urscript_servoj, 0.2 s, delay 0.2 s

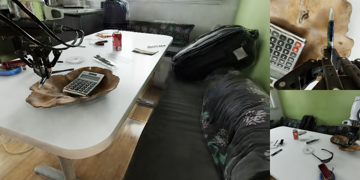R joints 7 10 -4 -148 6 160 -54, 441 18 91, 0 0 -100, -78 62 0, 12. Camera 274 -522 328, 66 56 -51, 66 -75 4
servoj([0.1238, 0.1764, -0.0662, -2.5843, 0.0975, 2.7875, -0.9410])
rq_move(221)

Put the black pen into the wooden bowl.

servoj([0.0973, 0.2518, -0.0692, -2.5388, 0.0795, 2.8075, -1.0515])
rq_move(255)
